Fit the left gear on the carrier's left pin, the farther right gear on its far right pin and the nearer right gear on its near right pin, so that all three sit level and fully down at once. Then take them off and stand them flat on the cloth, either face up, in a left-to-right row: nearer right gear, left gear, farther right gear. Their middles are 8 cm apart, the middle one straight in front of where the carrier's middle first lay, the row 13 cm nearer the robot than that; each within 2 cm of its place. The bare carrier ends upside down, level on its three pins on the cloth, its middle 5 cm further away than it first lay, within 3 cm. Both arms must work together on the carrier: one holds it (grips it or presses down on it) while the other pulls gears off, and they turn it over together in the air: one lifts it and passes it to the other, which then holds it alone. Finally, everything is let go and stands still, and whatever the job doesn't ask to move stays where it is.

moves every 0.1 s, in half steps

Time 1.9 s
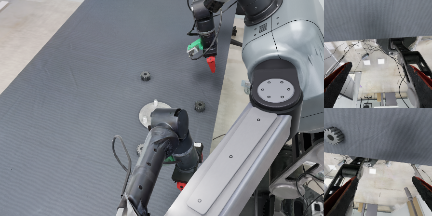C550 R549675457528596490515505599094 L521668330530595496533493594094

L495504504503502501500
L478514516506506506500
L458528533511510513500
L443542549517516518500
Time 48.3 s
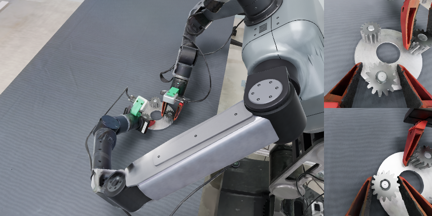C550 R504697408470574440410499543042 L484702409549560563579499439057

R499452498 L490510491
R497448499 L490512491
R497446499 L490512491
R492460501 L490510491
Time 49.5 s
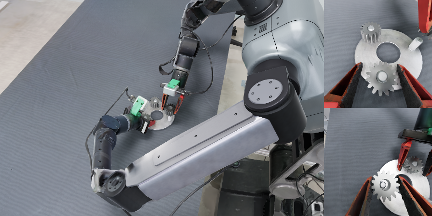C550 R504687407471573439409499542042 L484702409549560563579499439057

L490510491
L490510491
R514516472500496500490 L490510491
R548550412500488500490 L490512491
R586572355497484497490 L490512491
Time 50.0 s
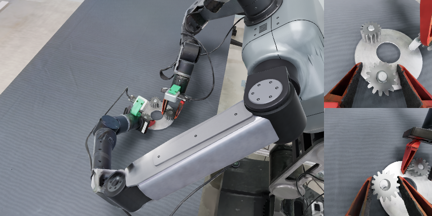C550 R506693401470575441409495540042 L484702409549560563579499439057

R596556349493484492490 L490510491
R568522401491490492490 L490510491
R528504457495496498490 L490510491
R505504490 L490510491
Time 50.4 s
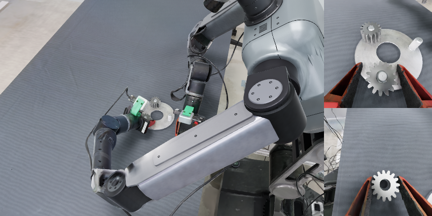C550 R517697385476573436406500535042 L484702409549560563579499439057

R501506497 L490512491
R502504499 L490512491
R502504499 L490510491
L490510491
L490510491
L490510491
L490510491
L490510491
R498510501 L490510491
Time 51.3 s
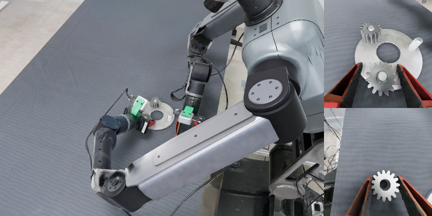C550 R516698385476573436406499535042 L484702409549560563579499439057

R496520501 L490510491
R499524503 L490512491
R501522504 L490512491
R501514504499500498517 L490510491
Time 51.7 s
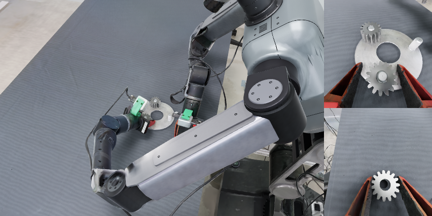C550 R516701385476573436406499535043 L484702409549560563579499439057

R501506504499500498517 L490510491
R500506506502502499513 L490510491
R499506509 L490512491
R500506506 L490510491
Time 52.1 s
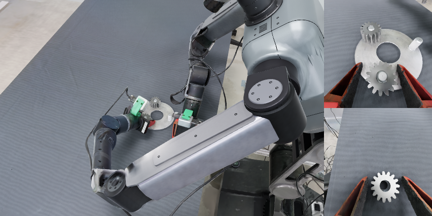C550 R516701384475572435406499534057 L484702409549560563579499439057

R503506508 L490510491
R502504506 L490512491
R501492504 L490510491
R501478502 L490510491
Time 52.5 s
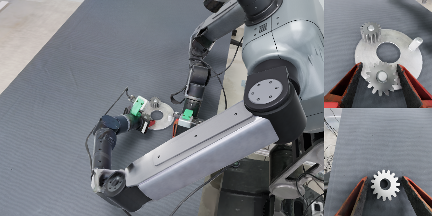C550 R516701385476573436406499535057 L484702409549560563579499439057

R498456501 L490510491
R496440499 L490512491
R491436499 L490512491
R490436497 L490512491
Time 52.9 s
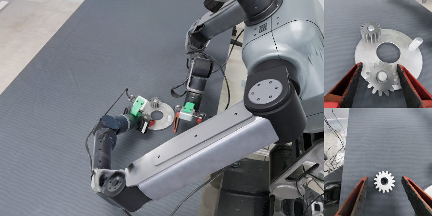C550 R517692385476574437407500536057 L484702409549560563579499439057

R493460498 L490510491
R492480496 L490510491
R496494499 L490510491
R497494499 L490510491
R497496499 L490512491
R499496498 L490510491
L490510491
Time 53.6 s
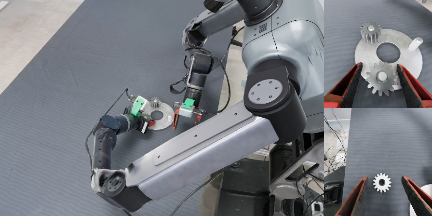C550 R516688385475573436406499535057 L484702409549560563579499439057

L490510491
L490510491
L490510491
L490512491
R489506517499502498500 L490512491
R458520557501508497500 L490510491
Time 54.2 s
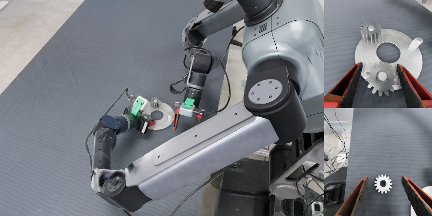C550 R516687385477572434406501534057 L484702409549560563579499439057

R417532617506520498500 L490510491
R384538675510532499500 L490512491
R373524699507538502500 L490510491
R388506692506536506500 L490510491
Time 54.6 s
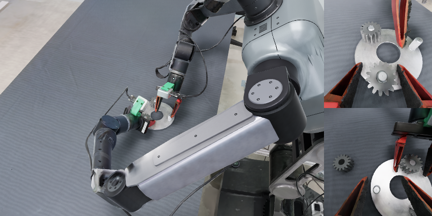C550 R497691411467572439413502550057 L484702409549560563579499439057

R423498647506526506500 L490512491
R464500580505514502500 L490510491
R487502530503506501500 L490510491
R496502508 L490510491
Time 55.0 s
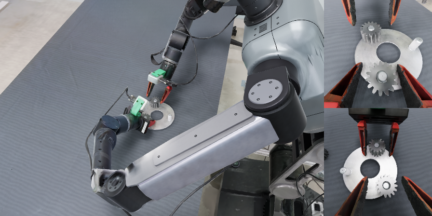C550 R491691425461573444418500557057 L484702409549560563579499439057

R498502505 L490512491
R499502504 L490512491
R499502504 L490510491
L490510491
L490512491
L490512491
L490510491
R499510503 L490510491
R499520504 L490512491
R501528502 L490510491
R504530499 L490510491
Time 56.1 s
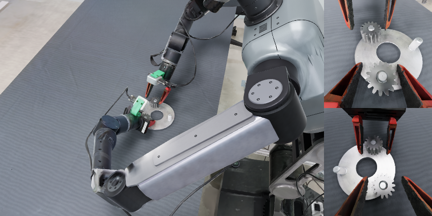C550 R489694426460573445419499558057 L484702409549560563579499439057

R505528496 L490510491
R507526496 L490510491
R506522494 L490512491
R506518492 L490510491
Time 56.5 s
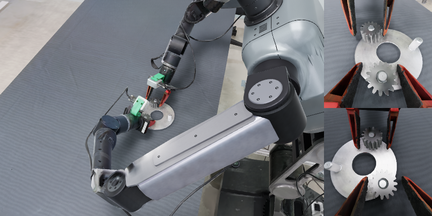C550 R489699427460573445419499558057 L484702409549560563579499439057

R504510492499498498463 L490510491
R504504492499498498463 L490510491
R502500495500498500476 L490512491
R502500495500500500479 L490512491
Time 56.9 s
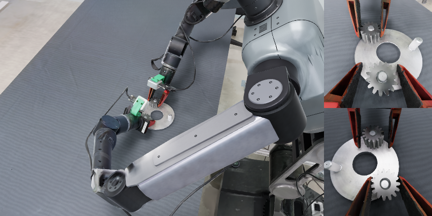C550 R490699427460573445418500558042 L484702409549560563579499439057

R502500495500500500479 L490510491
R502500495500498500479 L490510491
R501492497 L490512491
R501484497 L490512491
R500476500 L490510491
R500466500 L490510491
R497454499 L490512491
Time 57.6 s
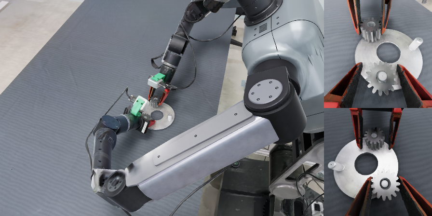C550 R490697427461574446418499557042 L484702409549560563579499439057

R497448497 L490510491
R509442497497502503490 L490510491
R521440495497506503490 L490512491
R516460499 L490510491
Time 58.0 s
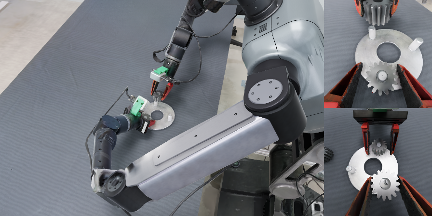C550 R494688425460574445419501559042 L484702409549560563579499439057

R503480501 L490510491
R495490504 L490510491
R496490501 L490510491
R496490501 L490510491
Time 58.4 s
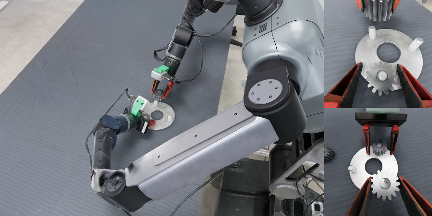C550 R494687426460574446420500559042 L484702409549560563579499439057

R496492501 L490510491
R498494501 L490510491
R500496500 L490510491
L490510491
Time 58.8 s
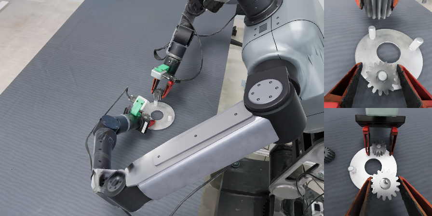C550 R494686426459573445420500559042 L484702409549560563579499439057

L490510491
L490510491
L490510491
R508506499 L490510491
R533522497 L490510491
R570544495501502497490 L490510491
R609562492502504493490 L490510491
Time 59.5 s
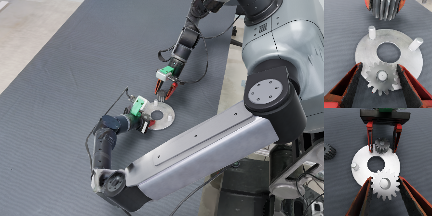C550 R499689426456572447420496560042 L484702409549560563579499439057

R630564492499504492490 L490510491
R636554490499504492490 L490510491
R628542492499506490490 L490510491
R609528490497506491490 L490510491
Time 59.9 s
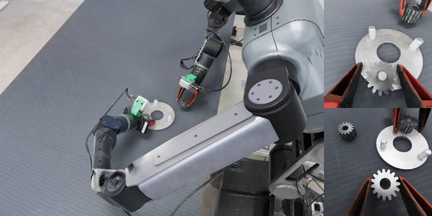C550 R520696424455572448422497563042 L484702409549560563579499439057

R576518495497506492490 L490510491
R542512498500504494490 L490510491
R521508499 L490510491
R510504499 L490510491
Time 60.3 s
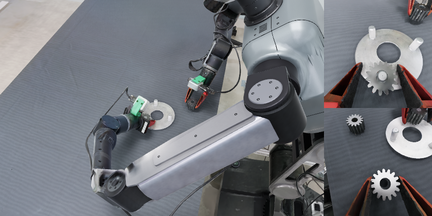C550 R526698424455573449424498565042 L484702409549560563579499439057

R508502497 L490510491
R506502498 L490510491
R506502498 L490510491
R504502499 L490510491
L490510491
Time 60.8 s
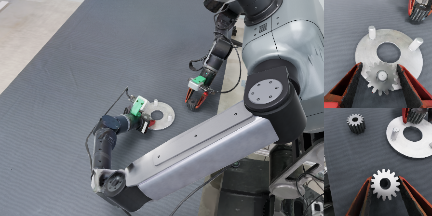C550 R527698424455573449424499565042 L484702409549560563579499439057

L490510491
L490510491
R499510498 L490510491
R497520499 L490510491
R497524499 L490510491
R497522499 L490510491
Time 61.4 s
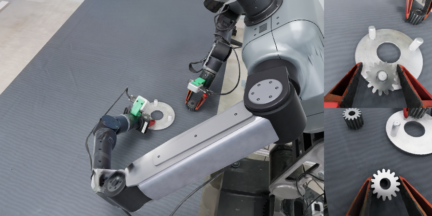C550 R527701425455574449424499565042 L484702409549560563579499439057

R499512496498498501517 L490510491
R499506498500498500517 L490510491
R501506502501500497513 L490510491
R499506503 L490510491
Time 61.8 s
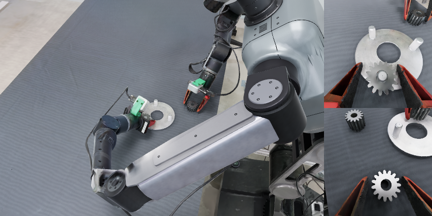C550 R527701423456572447423500564057 L484702409549560563579499439057

R499506503 L490510491
R499506503 L490510491
R499506503 L490510491
R499492503 L490510491
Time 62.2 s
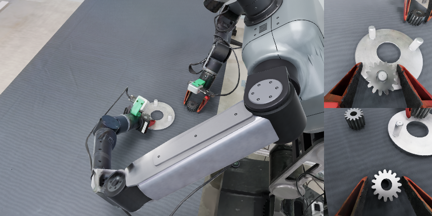C550 R527702424456573448424500565057 L484702409549560563579499439057

R500478500 L490510491
R497454499 L490510491
R496440501 L490510491
R494434502 L490510491
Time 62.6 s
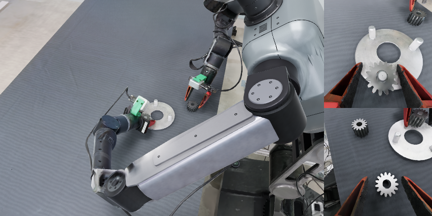C550 R528694423457574448423500564057 L484702409549560563579499439057

R493434504 L490510491
R493432504 L490510491
R492430503 L490510491
R492456503 L490510491
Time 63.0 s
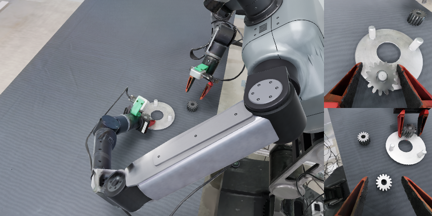C550 R527682423457574448423500564057 L484702409549560563579499439057

R492480501 L490510491
R496496501 L490510491
L490510491
L490510491
L490510491
L490510491
L490510491
L490510491
R500500500 L490510491
R498508501498506494500 L490510491
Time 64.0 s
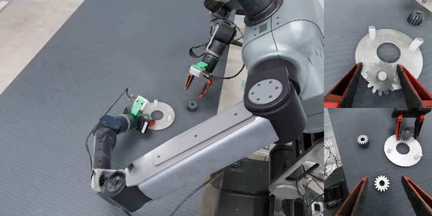C550 R527681424456573448424500565057 L484702409549560563579499439057

R494518500497512486500 L490510491
R487528500497514478500 L490510491
R480532498495518474500 L490510491
R474534498497524472500 L490510491
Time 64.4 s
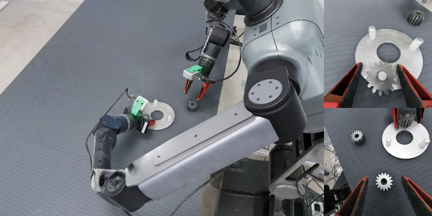C550 R526687424464579451435516574057 L484702409549560563579499439057

R472536497497530467500 L490510491
R467536496498534463500 L490510491
R463532496497538461500 L490510491
R459526497499540460500 L490510491
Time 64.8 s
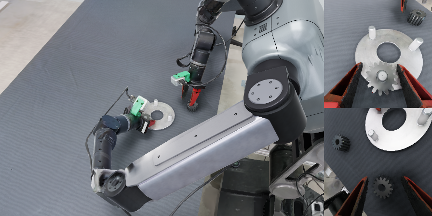C550 R521695425477588458465533588057 L484702409549560563579499439057

R456522496501544460500 L490510491
R454516495503548459500 L490510491
R455508492505548458500 L490510491
R454500490505548460500 L490510491
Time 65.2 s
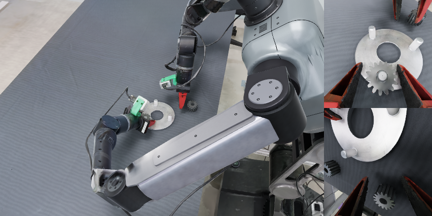C550 R515699425494594465512535593057 L484702409549560563579499439057

R453492486506550462500 L490510491
R455486486507548466500 L490510491
R457482485508546468500 L490510491
R461478486509544470500 L490510491
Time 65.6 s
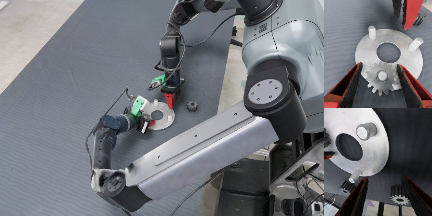C550 R509697424509595470553521582057 L484702409549560563579499439057

R463476485509540471500 L490510491
R467474484509536476500 L490510491
R471476484508530480500 L490510491
R478478486507524485500 L490510491
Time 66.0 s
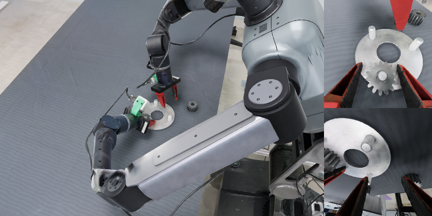C550 R505693422519594473575504566057 L484702409549560563579499439057

R482484489505518490500 L490510491
R489490491502508495500 L490510491
R492496496 L490510491
R497498497 L490510491
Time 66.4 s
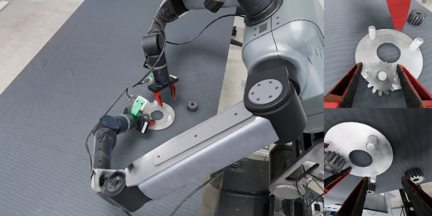C550 R503691421521594473579500562057 L484702409549560563579499439057

L490510491
L490510491
L490510491
L490510491
L490510491
L490510491
L490510491
R499510498 L496504495499500503500
R499520498 L500496500500500500500
R501526497 L500494500
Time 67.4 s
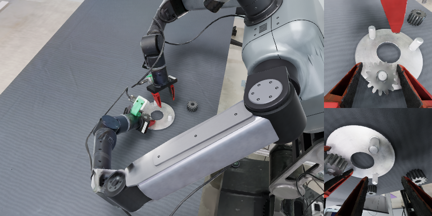C550 R502692420521594473579500561057 L484702409549560563579499439057

R505530496 L497490499
R507532496 L497492497499500503500
R508532497 L494494496495500504500
R506532498 L493496492494500506500
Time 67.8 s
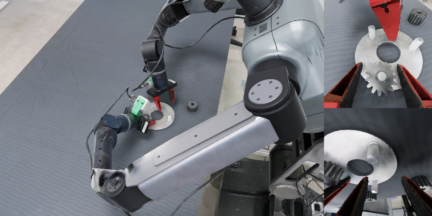C550 R502697421521594474579500561057 L485702409548562562580499440057

R506532498 L493494492494502506500
R505530496 L492496490494502506500
R507528496 L490498489494502508500
R505524496 L490498489494502508500
